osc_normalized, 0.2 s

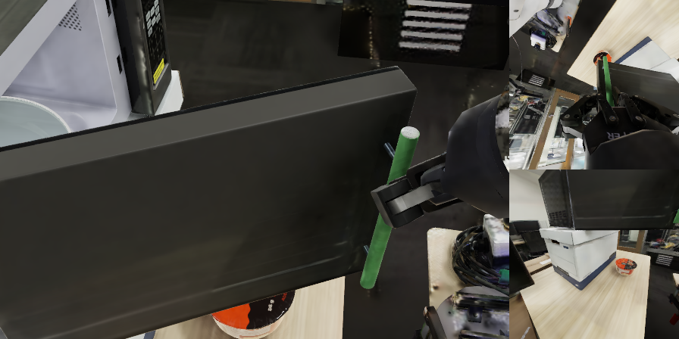R 277 48 481, 35 -44 -83, 78 63 -1, 32. Camera 349 381 849, 11 -67 -73, -99 -15 0

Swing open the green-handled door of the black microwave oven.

[0.000, 0.000, 0.000, -0.005, 0.002, 0.002, 0.27]
